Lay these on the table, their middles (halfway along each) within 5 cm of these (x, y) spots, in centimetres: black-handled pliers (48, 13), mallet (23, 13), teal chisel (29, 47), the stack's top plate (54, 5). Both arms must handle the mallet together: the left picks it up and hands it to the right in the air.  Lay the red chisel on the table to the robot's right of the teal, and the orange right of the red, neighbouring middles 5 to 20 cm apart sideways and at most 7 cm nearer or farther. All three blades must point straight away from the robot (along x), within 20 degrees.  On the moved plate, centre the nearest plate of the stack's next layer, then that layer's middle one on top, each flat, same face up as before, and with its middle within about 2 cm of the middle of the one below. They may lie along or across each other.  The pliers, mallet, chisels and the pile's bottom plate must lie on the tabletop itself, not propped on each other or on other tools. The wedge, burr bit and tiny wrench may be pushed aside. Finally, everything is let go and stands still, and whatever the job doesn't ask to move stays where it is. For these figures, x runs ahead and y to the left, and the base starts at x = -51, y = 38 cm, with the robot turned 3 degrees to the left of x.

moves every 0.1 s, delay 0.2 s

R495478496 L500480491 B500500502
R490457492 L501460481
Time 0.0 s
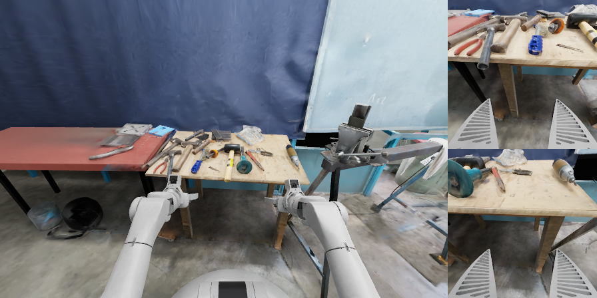C530 R567663410500565576600503498119e555603264 L451660413499563578600501500119e440603265 E500530

R486451488499499502500 L506457479499502497500
R486455487499498504500 L512464480498503493500
R486462489498495510500 L515470484497505489500
R489470489496493515500 L518473487496507485500
R492472489496492516500 L518473489495507485500
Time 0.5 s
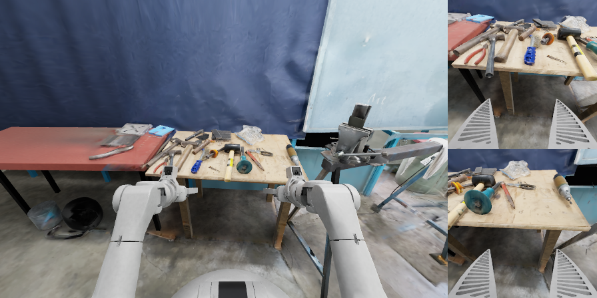C530 R561642405492566575599510501119e557603266 L456643403509565576600491496119e437602263 E500530

R497474488495493514500 L519473490495507485500
R501472484493492517500e582486515 L516473485494507484500e430471509
R503467480493490520500e581481514 L518469481492509480500e435469509
R507469483494492516460e569480512 L516469482493508483460e448472509
R513475488495494509460e554481510 L511472484494506488460e460476508
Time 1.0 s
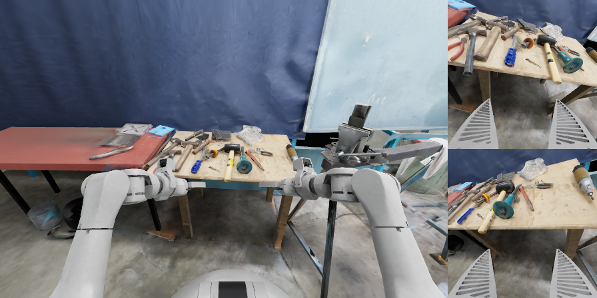C530 R553634399466565568593535513119e576600271 L467634399531564570594469486119e424598266 E500530

R515484494496497503462e536484508 L508478488496505493462e473482507
R512491497497498500485 L503487494498503497485
R505494496498497501494 L505491495499502498494
R501496496498497501500 L506494496e488491502
R500497496498498499500e518489502 L506496496499502502500e487489504
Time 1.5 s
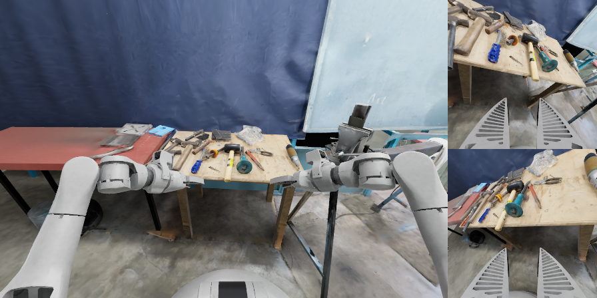C530 R556625395454566560587546517059e595593276 L473624393546563563588456481059e412590269 E500530

R502498496497497496500e520487504 L504497494499502504500
R507498498497498495500 L508494494500502505500
R506496498498498496500 L512493493500503505500e490489508
R502497496497497496500e517485506 L513491493500503504500e484483508
R502498496497497496500e521482506 L504491496500501505500
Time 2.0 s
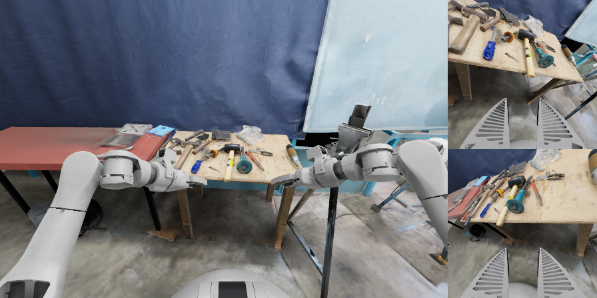C530 R556624392454571554588542519059e602588279 L479623389544567559589461478059e409586272 E500530

R509495500498498496500 L507492495500502505500
R506496500499499497500 L507493497501502503500e486484506
R504497498498498497500e516484503 L507493496501502503500e483480506
R502499495497497497500e520480503 L505492495501502504500
R509494500498498496500 L508491495501502505500
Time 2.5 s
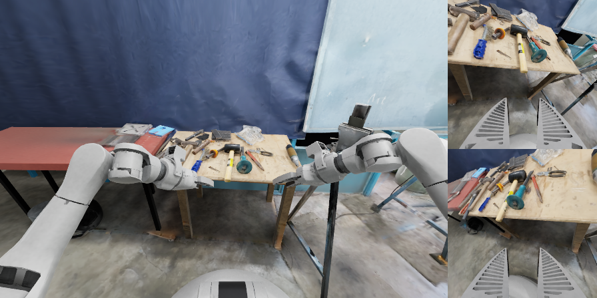C530 R557624390456576548590539522059e608581282 L483621386542571557591467475059e403579276 E500530

R506494498498498496500 L511492494500502504500e489480513
R505496496498497496500e514481506 L511491494500502504500e486475514
R504497496497497496500e516478505 L505490497501502505500
R507493500498498496500 L508490496501502505500
R507493503 L507492497501502503500e488472512
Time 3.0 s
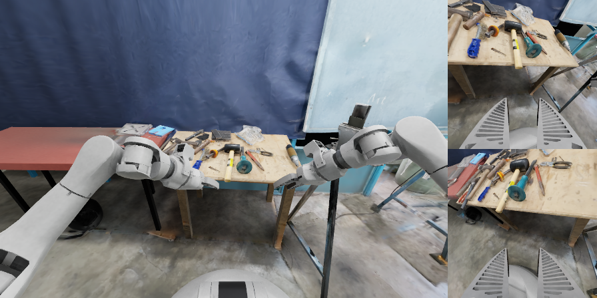C530 R558623388459581542591534524059e614573284 L489619381539574555592474471059e398570282 E500530

R504496498498498497500e510483504 L502489500501501503500
R504499494497497497500e512479505 L507491496500502504500
R508490502499499497500 L509489496501502505500e491459518
R505493500498498497500 L506486499502501505500e491456518
R505496497498497496500 L506483502503501504500
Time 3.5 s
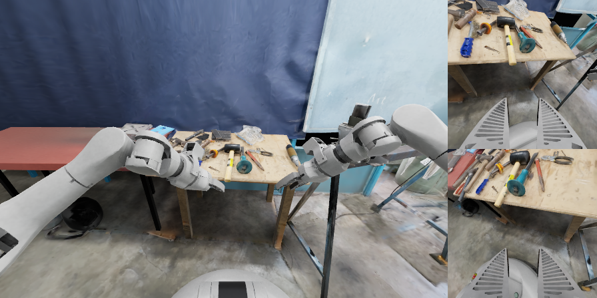C530 R560621386461584538591531526059e618565287 L493618376536578551592479467059e395558288 E500530

R503495496498497496500e507481507 L507484501502502504500
R503497495497497497500e508478507 L509485498501502504500
R505488504 L505484503503501503500
R505490499497497496500 L501484508503500501500
R507495490494494492500 L500493504
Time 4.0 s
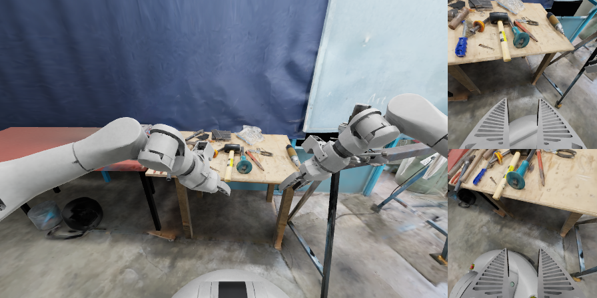C530 R562621384465588531592526529059e620556293 L497614374532580551592486464059e394540297 E500530

R508488493495493492500e505457518 L500498502e498485502
R509481498496494493500 Le498483502
R511475507499495493500 L499492505
R507478505499495494500
R505481503498495495500 L500503498
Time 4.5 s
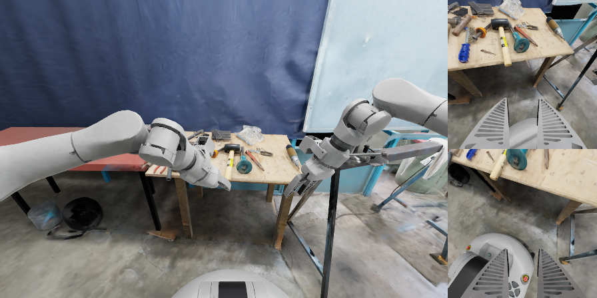C530 R566621376475596515591518537059e620542299 L497612376532579552592486464059e394534298 E500530

R504484502498496495500 L500503498e499485501
R503484503499496495500 Le499482501
R502488499498496496500 L499492506
R503490500499496496500
R503491500499497497500 L500502498
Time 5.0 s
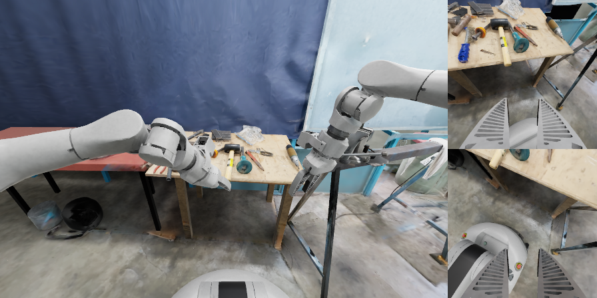C530 R569618374482598509590513542059e618529304 L497613375532580552592486464059e394531299 E500530

R503494498498497497500 L500502498e499487501
R503495499498498497500 Le500485501
R502494500499498497500 L499494505
R502496498498497497500
R503497497498497497500 L500502498
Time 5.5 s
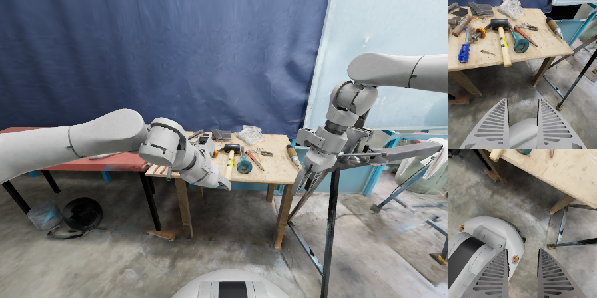C530 R570615373486599505589510545059e615521307 L497613375532579552592486464059e394528299 E500530

R503495498498497497500 L500502498
R504496497498498497500 Le500487501
R502495498498498497500 Le500486501
R502497496498498497500 L500493506
R503496497498497497500
